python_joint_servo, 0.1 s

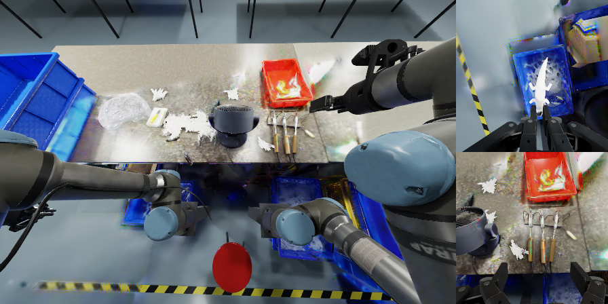R joints -74 -54 -112 -79 83 14, 369 -315 415, 46 -1 -89, 0 -100 1, 87. L joints 11 -109 -101 -61 91 23, 19 838 104, 0 0 -100, 98 -22 0, 12. Camera 77 -6 758, 37 2 -93, 2 -100 -1
right.servo_j([-1.283, -0.944, -1.948, -1.380, 1.450, 0.252])
right.gripper.move(0.087)
left.servo_j([0.187, -1.904, -1.765, -1.062, 1.590, 0.407])
left.gripper.move(0.012)

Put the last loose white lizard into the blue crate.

right.gripper.move(0.084)
left.servo_j([0.189, -1.906, -1.767, -1.061, 1.592, 0.408])
left.gripper.move(0.003)
